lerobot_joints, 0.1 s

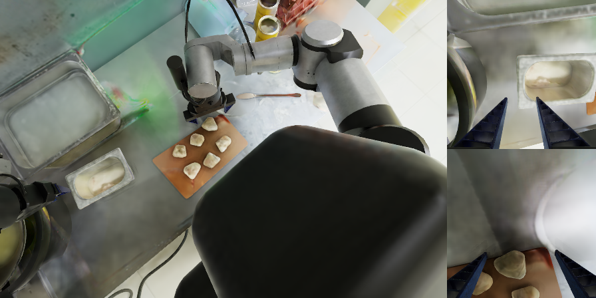R joints -67 -46 60 -91 -74 87 -14, 375 -148 19, 0 0 -100, -33 -94 0, 103. L joints -68 79 -53 -84 98 81 78, 438 327 150, 14 -17 -97, -19 -97 14, 45. Camera 138 6 784, 16 -14 -98, -67 -75 0
{"right_j1.pos": -67.0, "right_j2.pos": -46.3, "right_j3.pos": 59.6, "right_j4.pos": -91.2, "right_j5.pos": -73.9, "right_j6.pos": 87.2, "right_j7.pos": -13.7, "right_grip.pos": 99, "left_j1.pos": -68.1, "left_j2.pos": 79.4, "left_j3.pos": -52.7, "left_j4.pos": -83.6, "left_j5.pos": 97.7, "left_j6.pos": 80.8, "left_j7.pos": 77.9, "left_grip.pos": 43}

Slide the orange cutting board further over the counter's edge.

{"right_j1.pos": -66.6, "right_j2.pos": -46.0, "right_j3.pos": 59.9, "right_j4.pos": -90.8, "right_j5.pos": -73.5, "right_j6.pos": 86.7, "right_j7.pos": -14.0, "right_grip.pos": 100, "left_j1.pos": -68.1, "left_j2.pos": 79.4, "left_j3.pos": -52.7, "left_j4.pos": -83.6, "left_j5.pos": 97.7, "left_j6.pos": 80.8, "left_j7.pos": 77.9, "left_grip.pos": 42}
